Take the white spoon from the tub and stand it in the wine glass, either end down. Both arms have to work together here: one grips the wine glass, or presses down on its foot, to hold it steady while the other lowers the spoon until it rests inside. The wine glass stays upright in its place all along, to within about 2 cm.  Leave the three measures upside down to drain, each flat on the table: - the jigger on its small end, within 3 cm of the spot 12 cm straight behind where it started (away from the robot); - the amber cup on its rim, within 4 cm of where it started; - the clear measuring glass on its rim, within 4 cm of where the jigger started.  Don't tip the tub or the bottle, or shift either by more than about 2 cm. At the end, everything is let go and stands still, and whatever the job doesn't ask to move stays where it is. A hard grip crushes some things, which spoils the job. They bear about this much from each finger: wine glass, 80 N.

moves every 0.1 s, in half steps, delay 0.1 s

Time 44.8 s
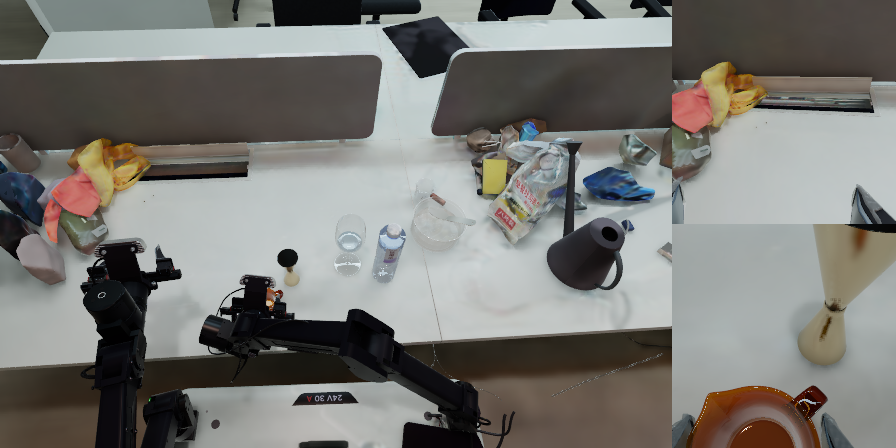C557 R458735344509556582599499489058 L399679348475521595597512523077

L501482502505502502500
L501482502505502502500
L501484502
L501488502
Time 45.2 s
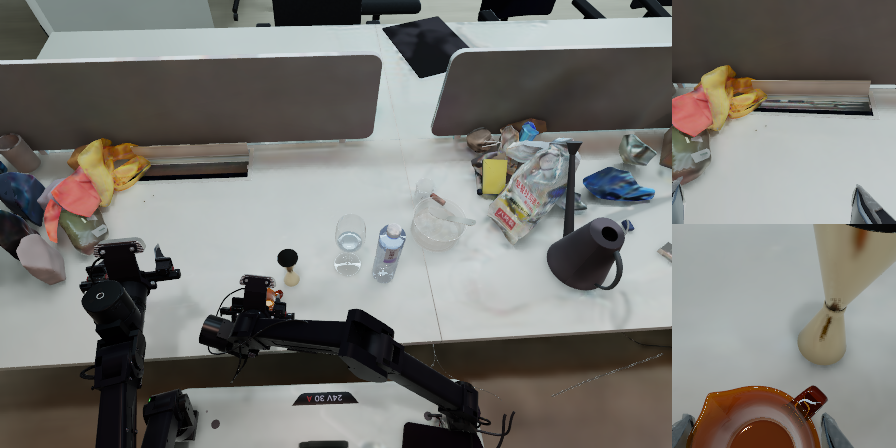C557 R458735344509556582599499489058 L399678348475519595597512523077

L500492500
L500496500
hold
hold
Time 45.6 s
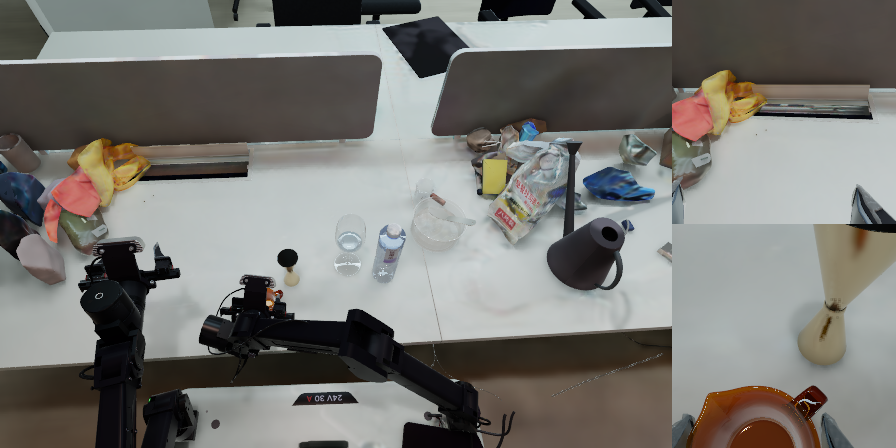C557 R458735344509556582599499489058 L399676348476518595597512523077

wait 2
R500492500 L514504503495508498500
R500484500 L530510505487516495500
R499466498498500505490 L564526508470538484500
R499448498499502509490 L591542510456556477500
R501436493491508530490 L617546500444568464500
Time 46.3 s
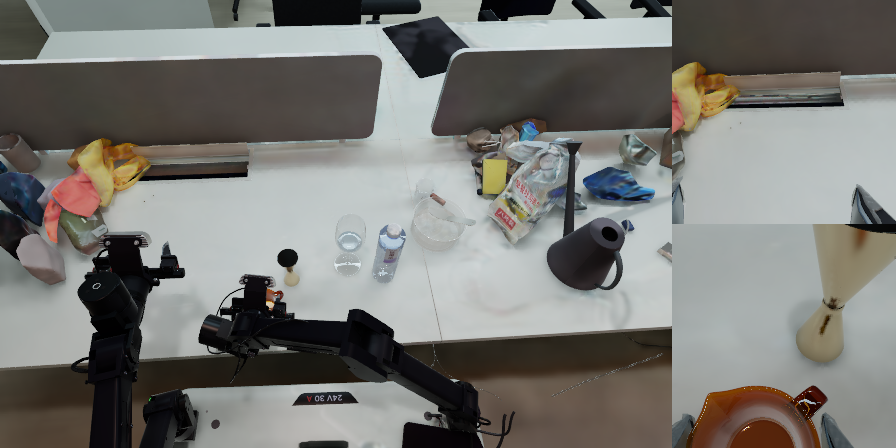C557 R458734344509558581599499489058 L407677350492529595599508506077

R504432490483514548490 L627544489438574454500
R511446491472528570490 L625538472433570443500
R515460494463538584490 L622534461430564436500
R519464499459546590490 L609530449427552428500
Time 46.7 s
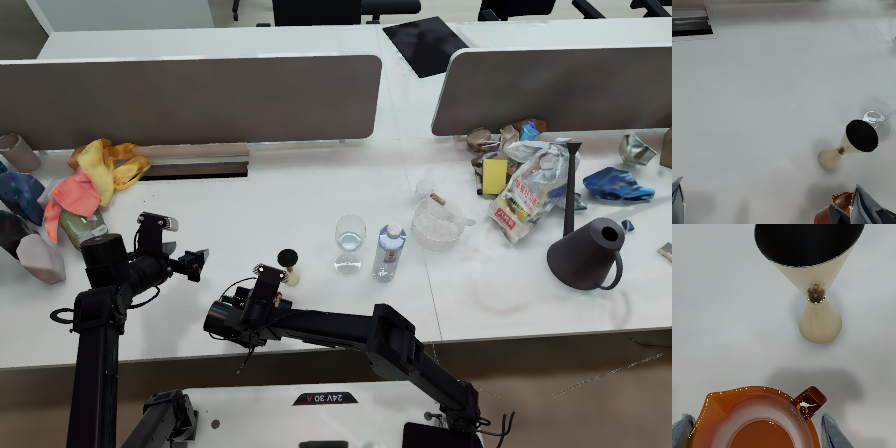C557 R461725341499571571593527475058 L429684350544555571590472466077

R519458503458552593490 L596524443426544425500
R517450504458556593490 L578510448429530427500
R517446504457556591490 L564494456432520430500
R515438500455556590490 L544482471447512446500
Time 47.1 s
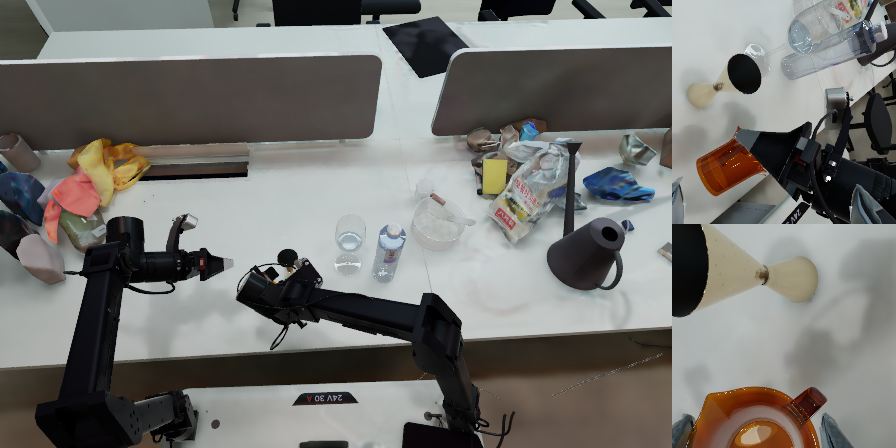C557 R467719341478582553554556437058 L446689343582549530557423471077

R515432500453556591490 L529480482462506460500
R508426494448552590490 L518482486480504478500
R505422491447548591490 L511488489491502489500
R490420487450534588490 L507492491495500493500
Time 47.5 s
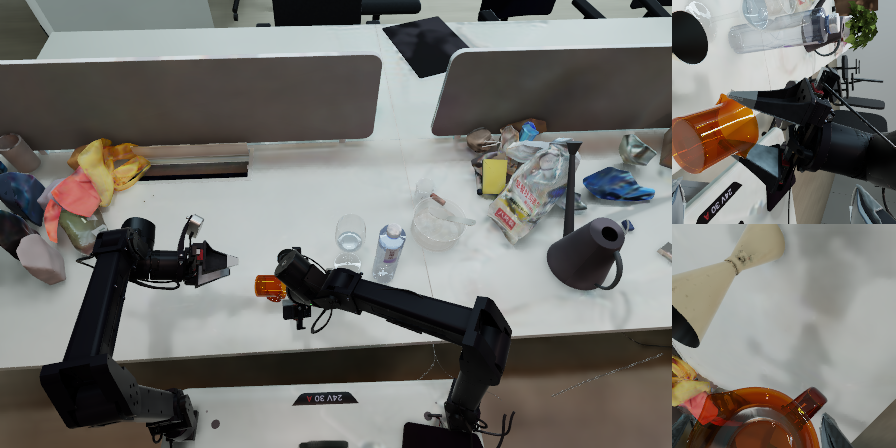C557 R473710340452578540497544410058 L450687341591537519539409486077

R481418484454522584490 L505494491495500493500
R475428486469510567490 L505494491495500493500
R474436489482502551490 L505494491493500494500
R481454497493500531490 L504496494496500495500
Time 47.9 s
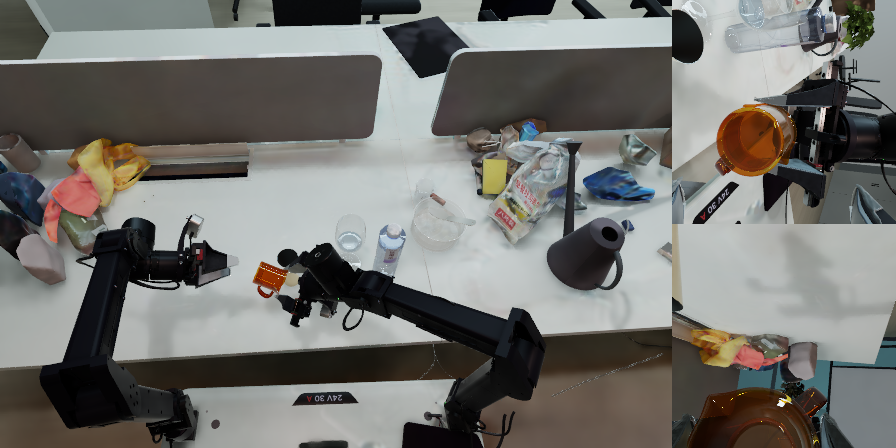C557 R472701338427562530470511405058 L451686340592536518538409486077

R489466500501500517490 L503498497
R493474503505500511490
R494476502504498509490
R494476502506498508490
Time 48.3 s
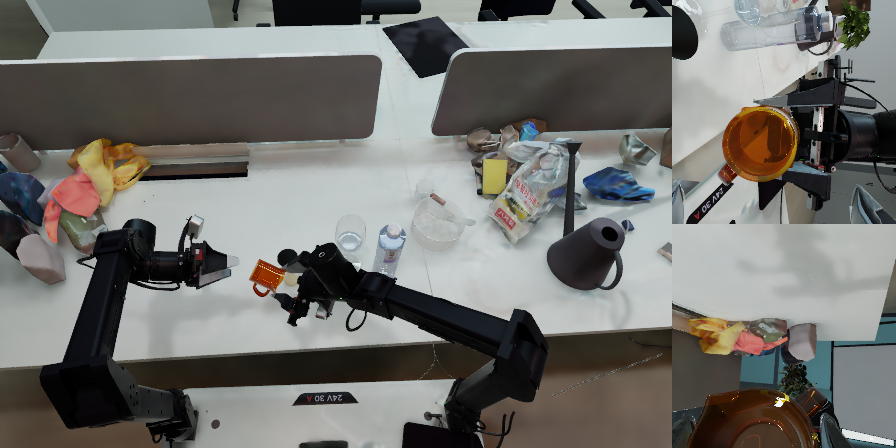C557 R471699337424558529469506405058 L451686340592534518537408487077

R494476502506498508490
R494480502505498507490
R497488499
R500494500
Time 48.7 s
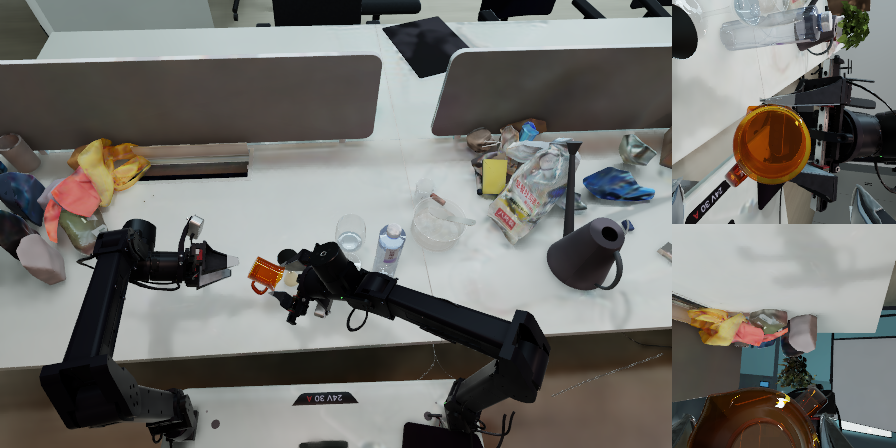C557 R470697337422555529469507405058 L451686340592534518537408488077

R498496501
hold
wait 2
L504502500
L512504502
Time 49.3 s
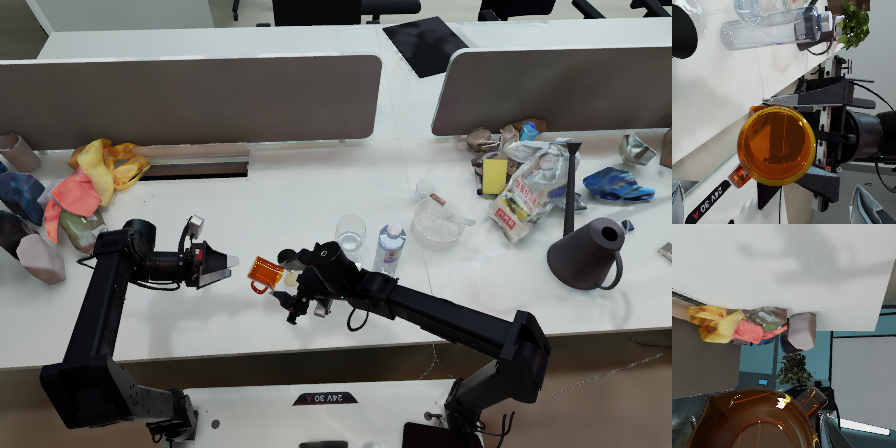C557 R470696337421554530469507405058 L451686340592534518537408488077

L524510505
L532514509
L538512513
L540512514504498498500
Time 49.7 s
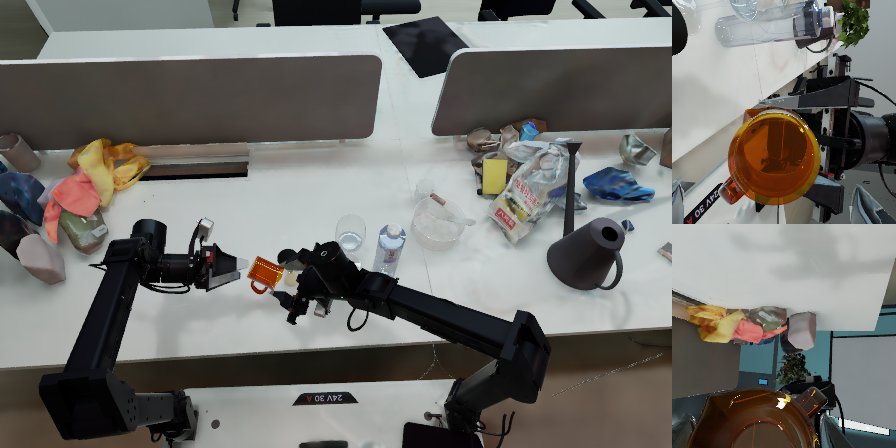C557 R470696337421554530469507405058 L458688339593533517535407488077

L529510514
L517508515
L507508512502496504485
L502508510502498506485
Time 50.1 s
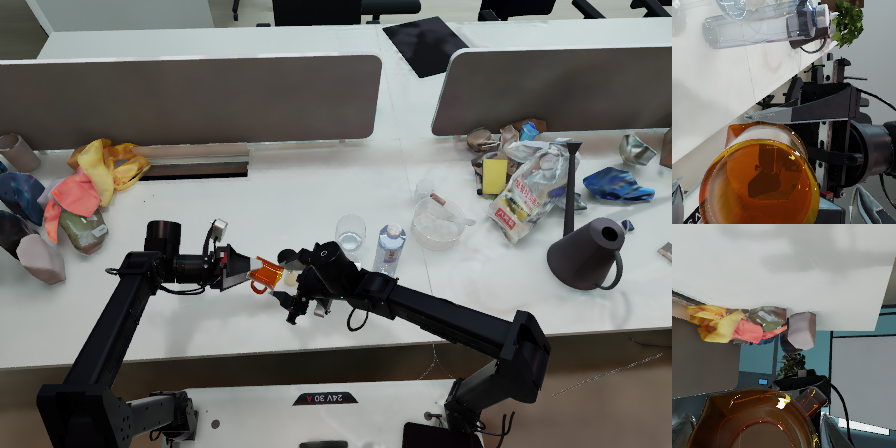C557 R470696337421554529469507405058 L463689340594531517533407487073

L497506510502498506464
L495504509504498505471
L497500508503498503485
L497500508503498503485
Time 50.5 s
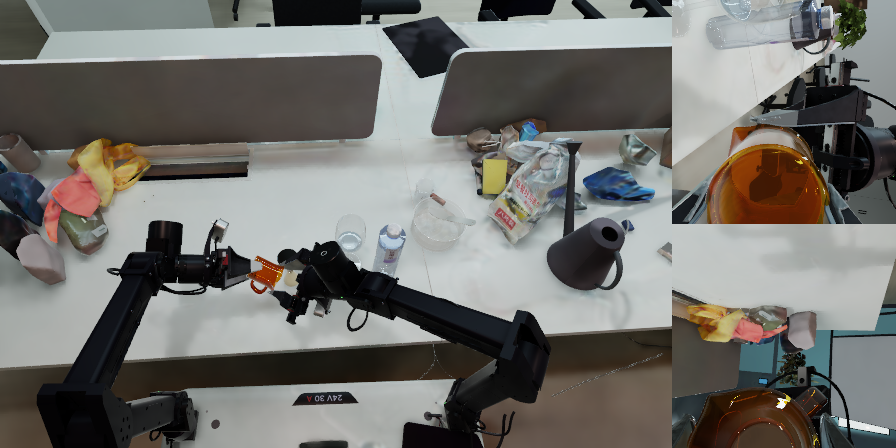C557 R470696338421554530469507405058 L463690340593532517535407488050

L499500507503500503485
L498500505
R501502497 L497502503
R501502497 L497502503
R501504497 L497502503
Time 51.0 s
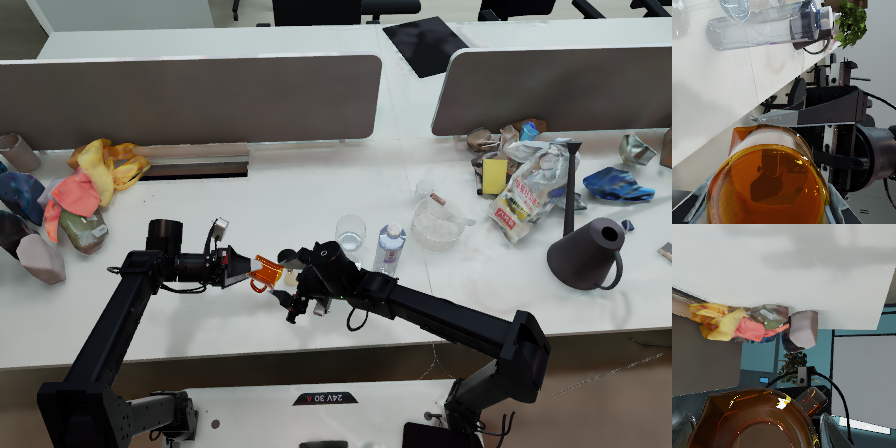C557 R470696338421553530469508405058 L463689341593533517535407487050

R501504497 L497504503
R501504497 L497502503
R501504497 L499502503
R503502497 L499502503
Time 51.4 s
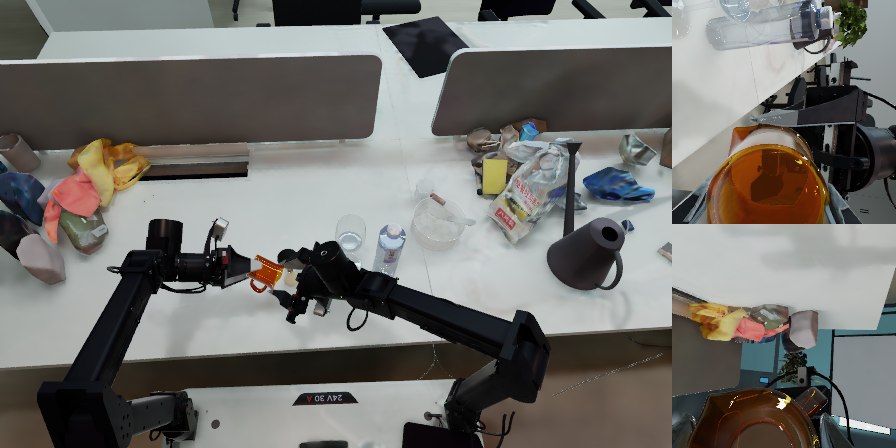C557 R470696338421554530469508405058 L463689341593533517535407487050

R501502497 L499502503
R501502497 L499502503
R501502497 L499502503
R501502497 L499502503
R501502497
R501502497
R501502497
hold
R501502497
R503502497498500501520
R503500497498500501520
R515490494500502500513 L499498498
R524478496 L504492488496504491490
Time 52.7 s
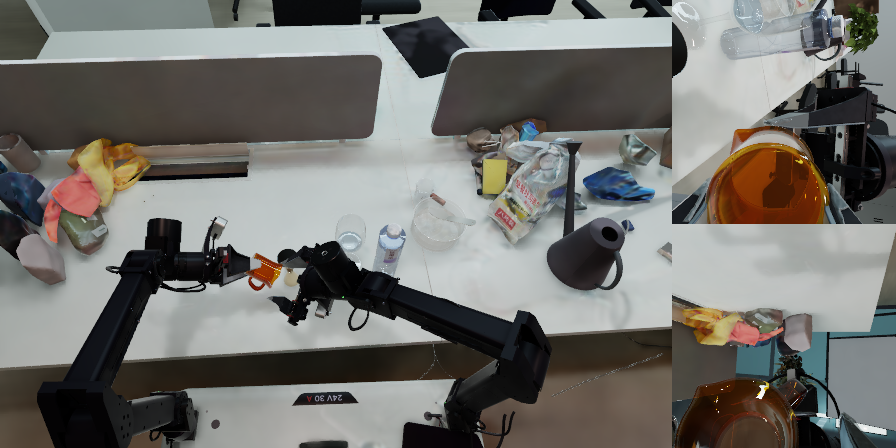C557 R471696336421555528471506405077 L461691342591536520539409485050

R541468509511502495500 L494500490495504493490
R552468526520502490500 L484506492497506497490
R550468570540498477500 L489534489499510513490
R543468604556494468500 L498556486501516528490
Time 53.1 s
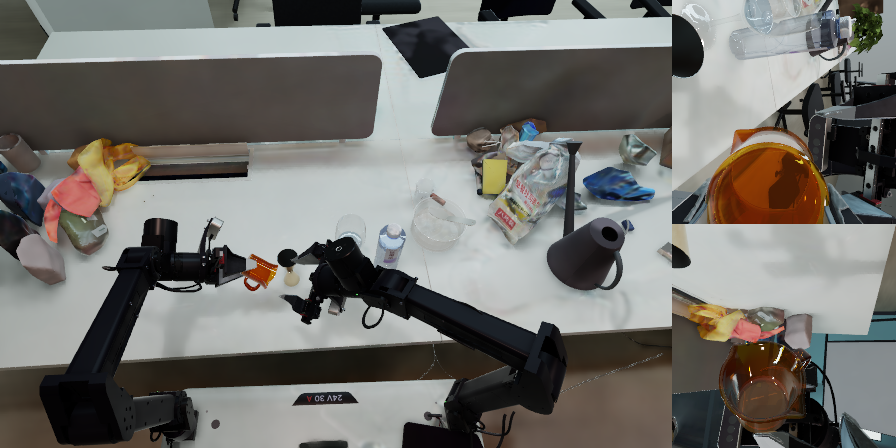C557 R478691337423556530473513405077 L458694343590539520542410485050

R538472636568490455506 L509586485508520551490
R540478650571488447506 L517602484515524567490
R549480655571484441500 L516596491526522574490
R556482652567482438500 L509586501532518573490
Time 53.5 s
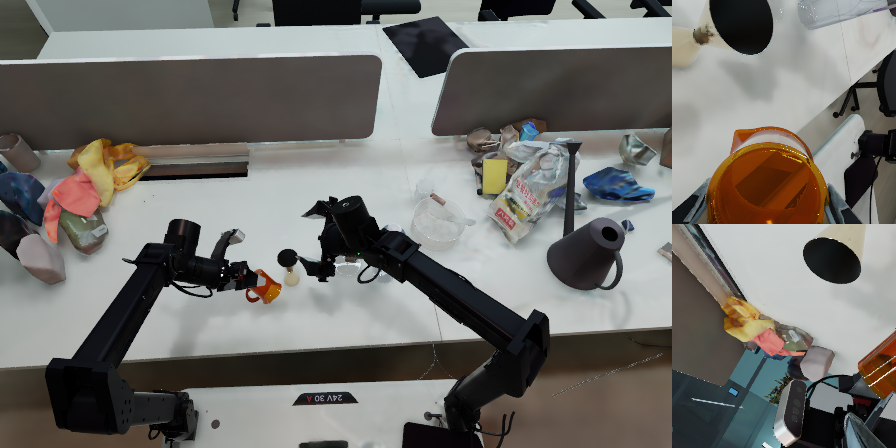C557 R484684361434560545490553416082 L460710341573567513568432471050

R569492647561480434500 L503572512538514571490
R580502642556480432500 L499564518541510568490
R594520630545478430500 L499560520535506555490
R605530623539478428500 L499560520530502546490
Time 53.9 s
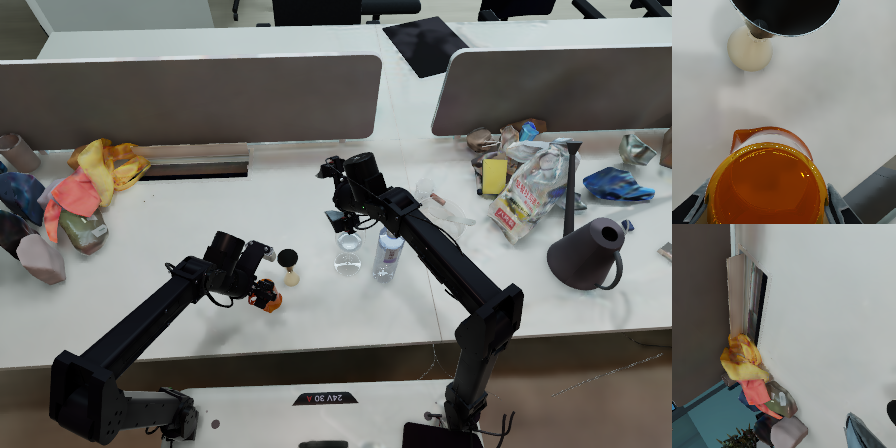C557 R498683391452564559531576443082 L461726343534589529585483450050

R612546610529476430500 L500556515518498529490
R616556599523476430500 L499552509511496515490
R621566584516474433500 L502538504504496505490
R626572576512472435500 L502528499
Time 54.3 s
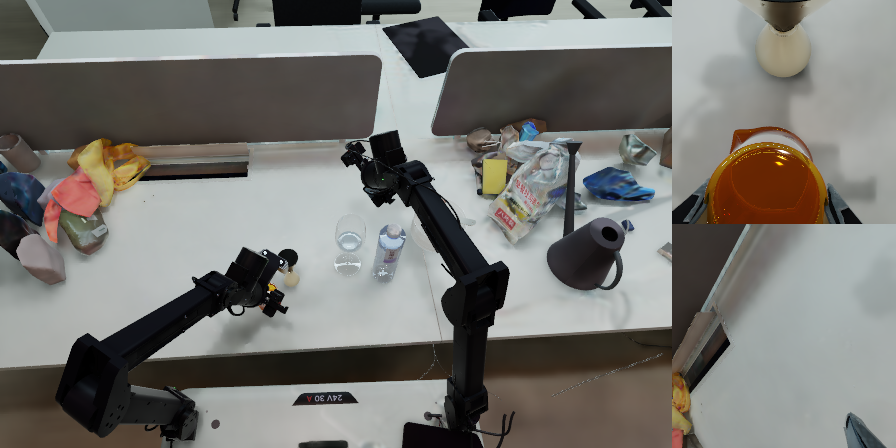C557 R519694409469573561568562461082 L460736346521590538586501450050

R628578564506472437500 L503516497
R629580557504472440500 L501512497
R632580547500470442500 L501508497
R634580542499468444500 L502506495
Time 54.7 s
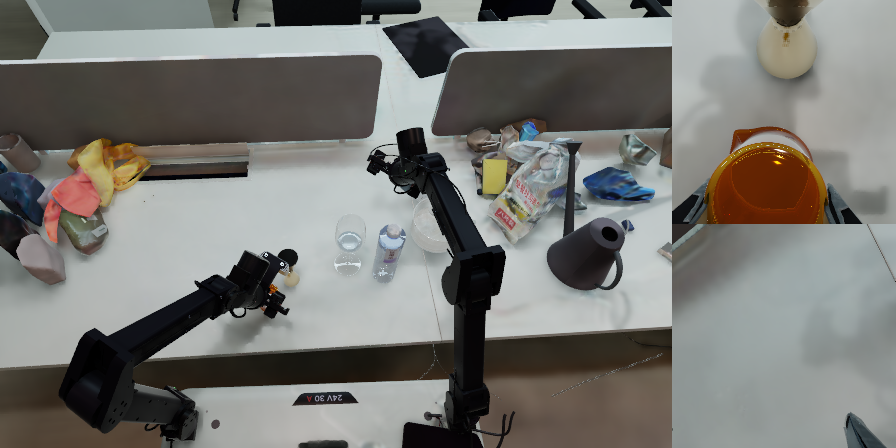C557 R539708418481580556589538475082 L460737346521590538586501450050

R634570538498468447500 L501504493
R632562537498468449500 L501504493
R609544529500474457500 L501504493
R586530521501478465500 L500504494
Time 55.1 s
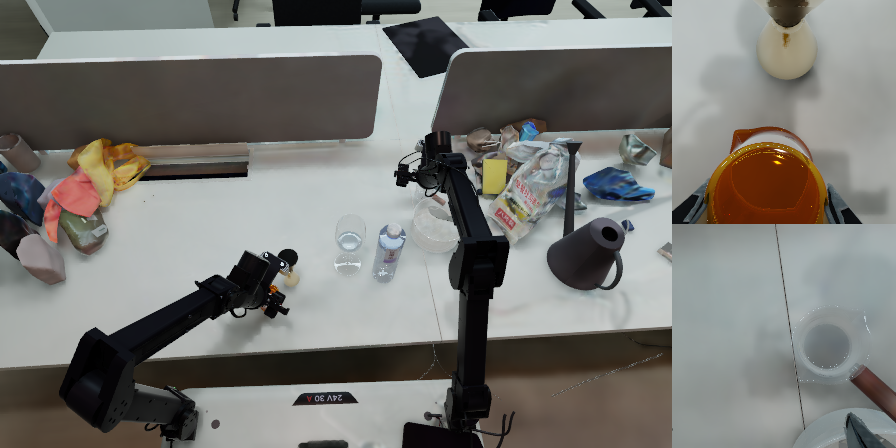C557 R564723424495586551600509496082 L460738346521590538587501450050

R549512514502488478500 L500504494
R522502511504496488500 L500502496
R511500506503500492500
R512500508502502495500
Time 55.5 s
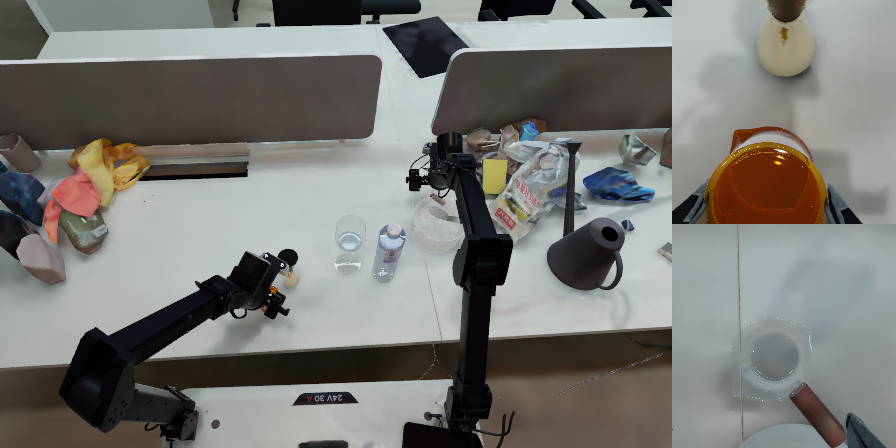C557 R569725425497587550600502502082 L460738346521590538587500450050

R515496509504504494500
R512498508504504494500
R509500507
R508498503
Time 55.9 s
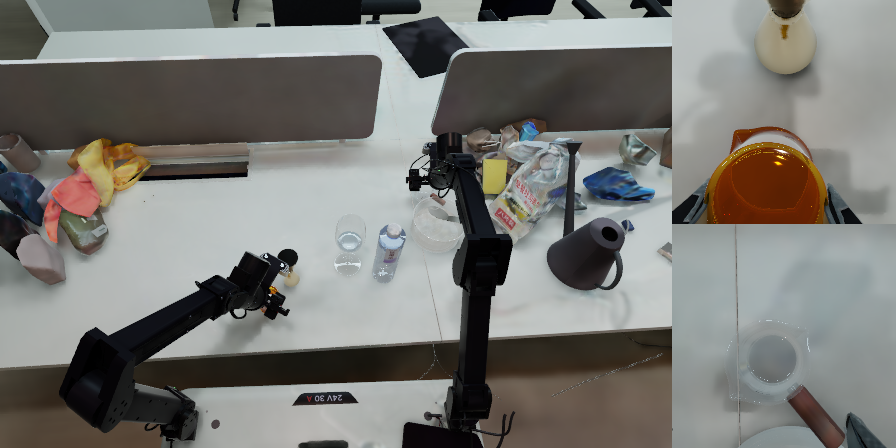C557 R570724426499586551600500502082 L460738345521590537587500450050

R505498502
hold
hold
hold
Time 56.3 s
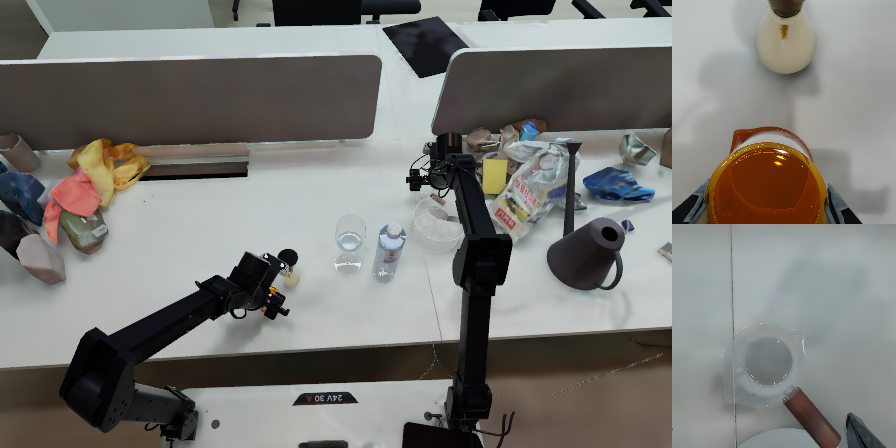C557 R570725426500586551600500501082 L460738345521590537587500450050

R500504504 L500498500500502500528
R499510507 L500498500500502500528
R501524517500498500500 L497484493500500500520
R501538523 L494472485
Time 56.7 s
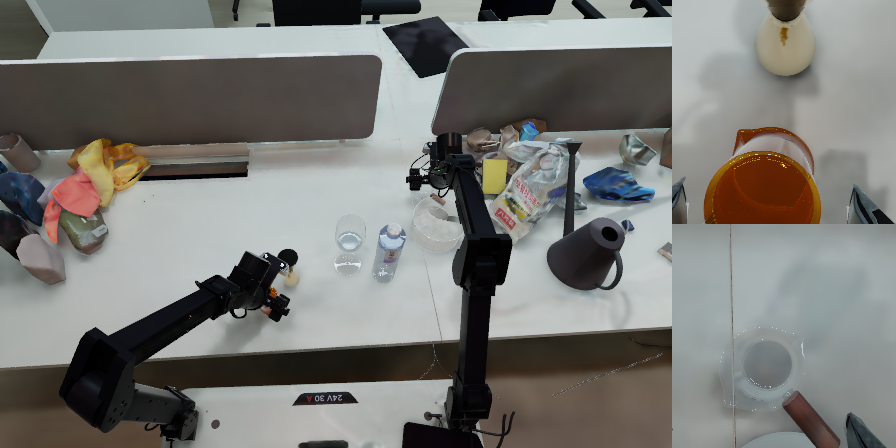C557 R570725427500585552600499501082 L460738345521590538587500450075

R498548527498496501500 L488454481
R497550529498494501500 L484446476
R498542527 L486454477
R497536519 L487468479
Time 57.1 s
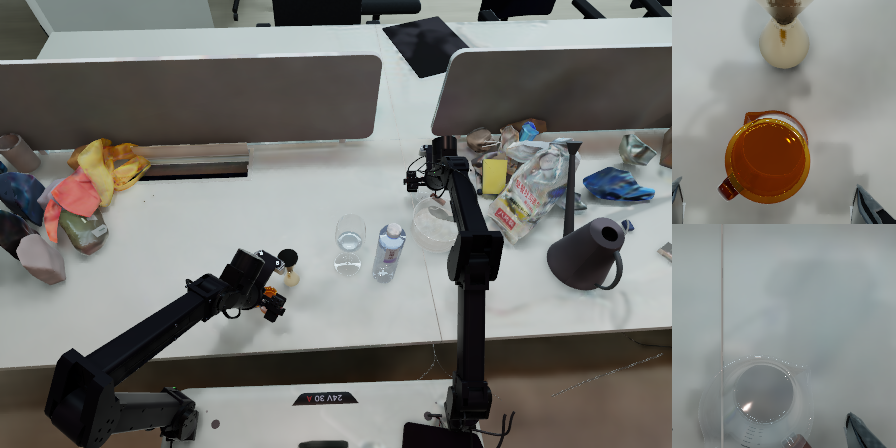C557 R570735433499586551600498504082 L459727342522590538587500450077

R497520510 L490486487
R498510505 L493496494
R497504503501498502489
R498506501501498502489
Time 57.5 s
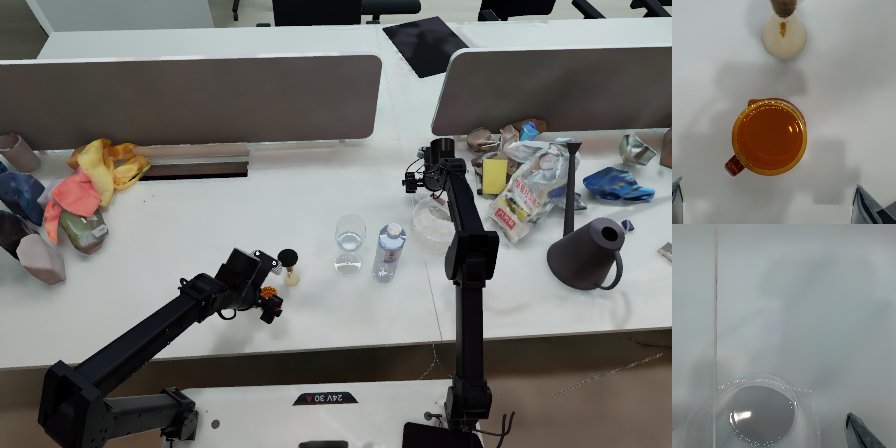C557 R570737434499586551600498504080 L458726340521590538587500450077

R498506501501498502467
R497502499498498501472
R498496501501498502486
R497498499501500502487
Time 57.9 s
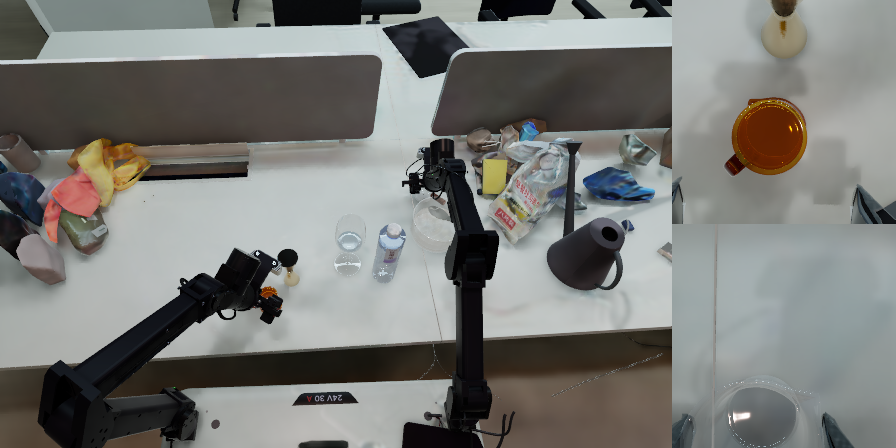C557 R570737434499586551600498505058 L458726340521590537587500450077

R499500498498500501487
R500496500500500500487
hold
hold
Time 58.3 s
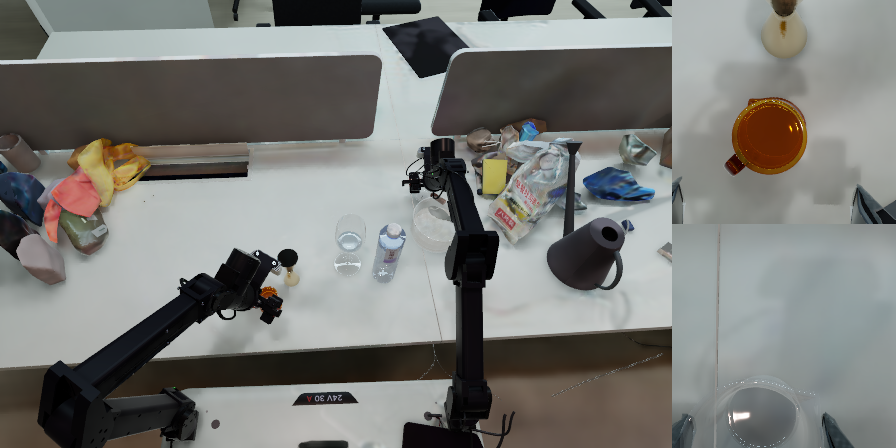C557 R570737434499586551600499505058 L458726340521590537587500450077

hold
hold
R499494503500496500490 L513494505501494491500
R500488504500490500490 L526490511499486481500
R500484504500484500490 L561470522495470457500
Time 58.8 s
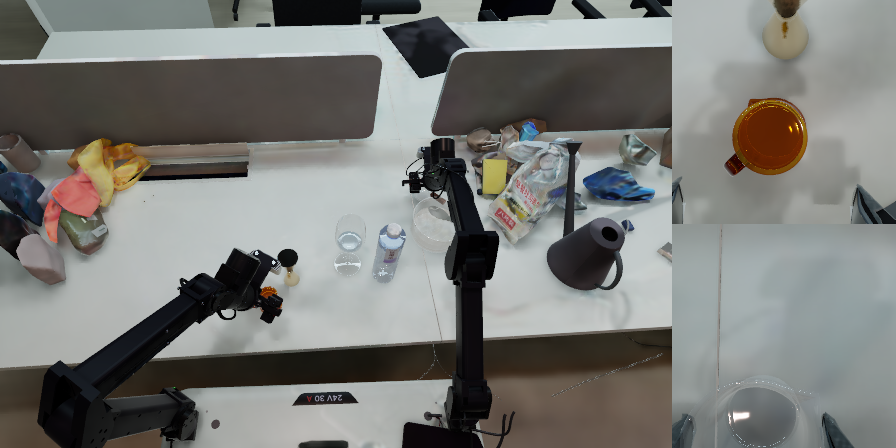C557 R570736435498586552600499506058 L458725341522590538588498453077

R499488503497478499490 L588454531492458438500
R497490497496476500490 L611436532484448418500
R496492491495476498490 L620424533475444408500
R497496486495480498490 L625410524462450403500
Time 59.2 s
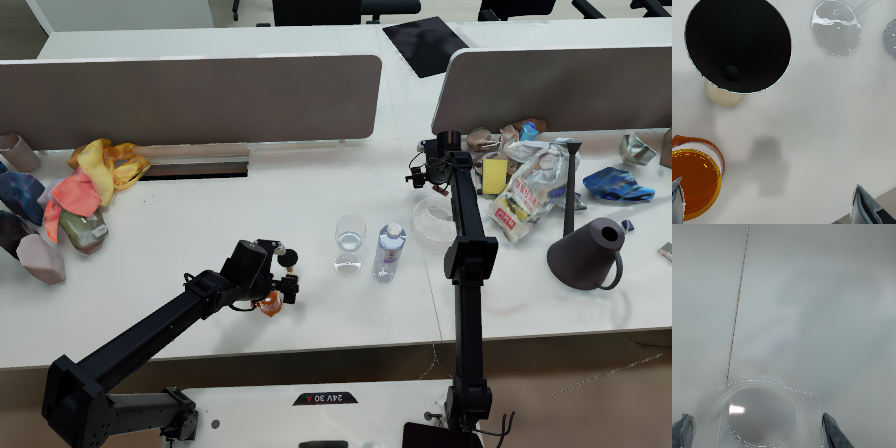C557 R570731436491585552598499519058 L474717345545579542590461479077

R496498484496484500490 L622400517453456402500
R497494486496488502490 L616392502443466404500
R497486488498492501490 L612386493438474407500
R494460485502498504490 L601382482431486412500
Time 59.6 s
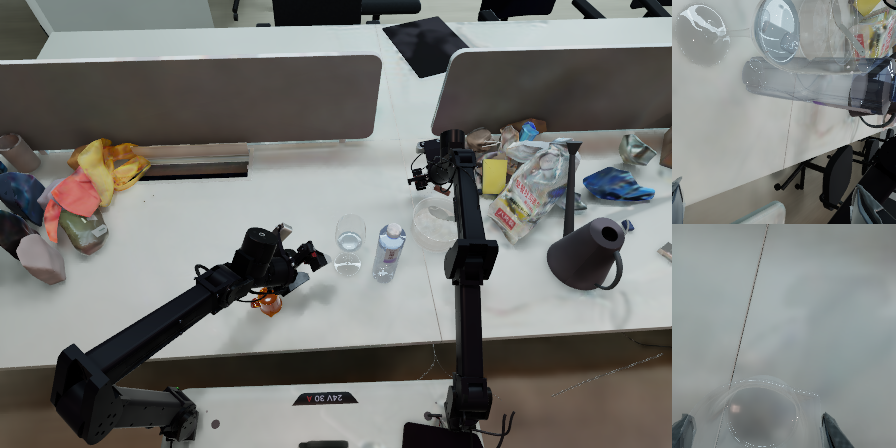C557 R569730434487586550596499527058 L496700348574555538552417520077

R487442479500502506490 L593382473426496416500
R471408471504512520490 L570400469434504434500
R460392460504522531490 L552418470445508449500
R447376450507532543490 L529446482466506471500
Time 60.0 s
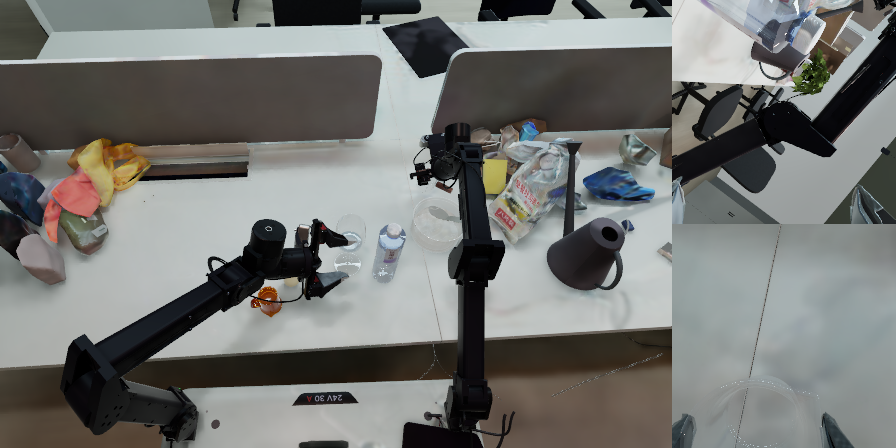C557 R567716428482584551598508521058 L513680342594527522508421561077

R438372443506538552490 L516468491484504483500
R441382429502540558490 L507484495494504492500
R445392419498540559490 L505490496498504494500
R449404407495538561490 L504494498
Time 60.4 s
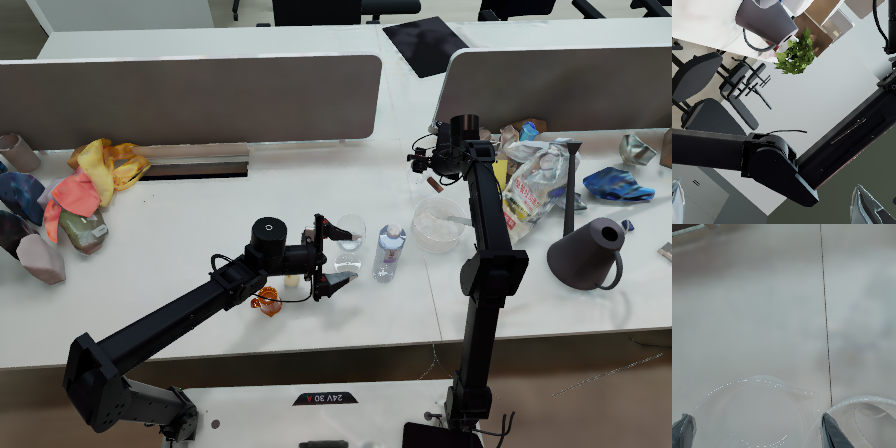C557 R556693414470576558592539497058 L515677341595522519504426567077

R449412398493534561490 L504494498
R447426388490530565490 L504494498
R448438383488526565490 L504492498
R449452376484522567490 L504494498
